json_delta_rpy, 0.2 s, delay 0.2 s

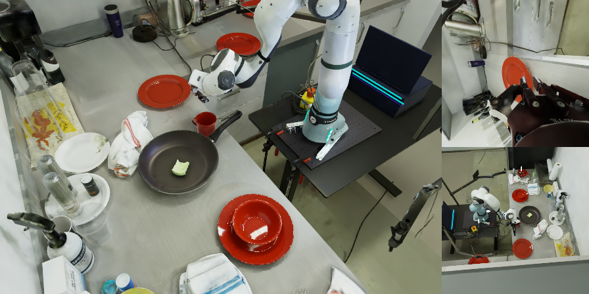R 440 -390 93, 3 -76 -65, -2 65 -76, 22. Camera 914 625 985, -34 -56 -76, -85 52 0

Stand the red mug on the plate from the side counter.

{"arm": {"position": {"x": 1.1, "y": 8.6, "z": 8.2}, "rotation": {"roll": 4.4, "pitch": -0.8, "yaw": -6.4}}}
